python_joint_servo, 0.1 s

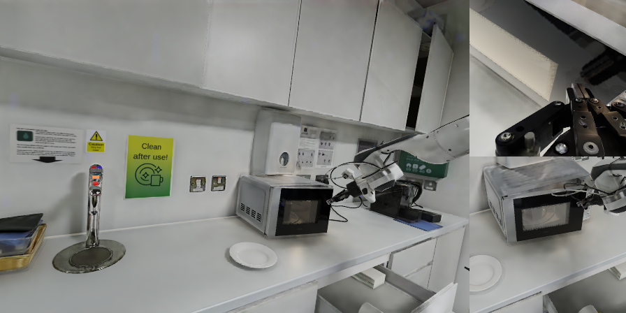R joints -1 -8 -6 -135 72 157 83, 608 -54 189, 70 29 -65, 44 -90 7, 0. Camera -116 964 474, 86 -51 -9, -50 -86 11
arm.servo_j([-0.017, -0.138, -0.109, -2.363, 1.263, 2.742, 1.452])
arm.gripper.move(0.000)

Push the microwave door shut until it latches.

arm.servo_j([-0.023, 0.012, -0.138, -2.247, 1.370, 2.671, 1.386])
